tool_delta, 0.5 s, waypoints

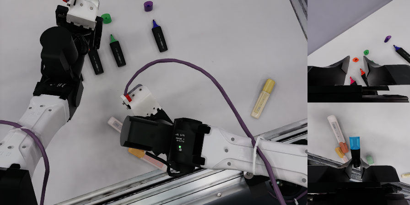R 12 678 7, -27 94 22, 76 6 65, 26. L -173 631 304, 12 31 94, 96 22 -19, 49. Camera 734, 0 99 14, 100 0 0

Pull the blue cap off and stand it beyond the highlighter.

R574517479545506530483 L506514479475523546508
